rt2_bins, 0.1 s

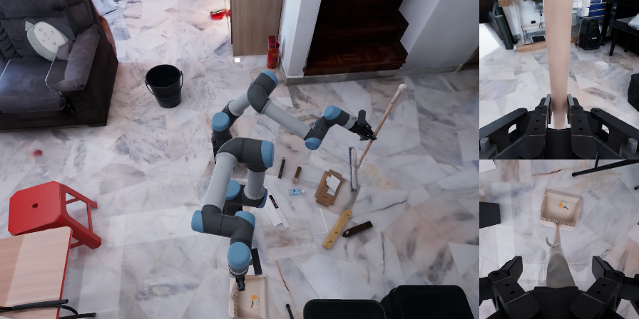R -19 -737 736, 0 0 -100, 3 -100 0, 85. L 799 -139 722, 84 -33 -43, -39 -92 -4, 18. Camera -50 -978 1971, 8 53 -84, 99 -14 0

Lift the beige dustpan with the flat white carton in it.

0 128 128 128 128 128 128 0 128 128 128 128 128 128 255
